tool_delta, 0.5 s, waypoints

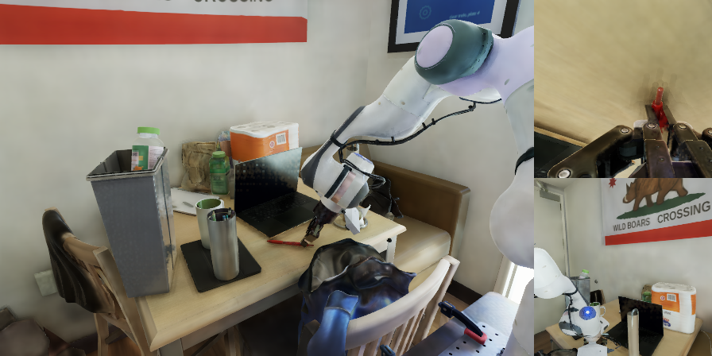R 107 568 876, -47 87 11, -25 -1 -97, 9. Camera 586, -1 36 93, 100 3 0

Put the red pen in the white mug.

R447502406499500501491
